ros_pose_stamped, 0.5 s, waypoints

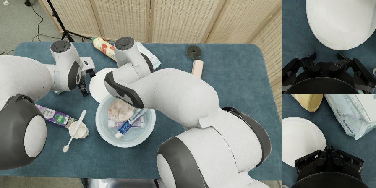R 615 81 20, 0 -2 -100, 18 -98 2, 1. L 581 328 2, -3 4 -100, -86 -51 1, 85. Camera 234 -8 851, 37 4 -93, 11 -99 0
right_pose: {position: {x: 0.6154, y: 0.0811, z: 0.0199}, orientation: {x: 0.996, y: 0.089, z: 0.000, w: 0.012}}
right_gripper: {position: 0.0012}
left_pose: {position: {x: 0.5806, y: 0.3282, z: 0.0018}, orientation: {x: -0.868, y: 0.496, z: 0.025, w: 0.010}}
left_gripper: {position: 0.0848}

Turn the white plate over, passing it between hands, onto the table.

right_pose: {position: {x: 0.6098, y: 0.0865, z: 0.0021}, orientation: {x: 0.996, y: 0.089, z: 0.001, w: 0.011}}
right_gripper: {position: 0.0000}
left_pose: {position: {x: 0.5776, y: 0.3240, z: 0.0113}, orientation: {x: -0.866, y: 0.500, z: 0.024, w: 0.009}}
left_gripper: {position: 0.0850}
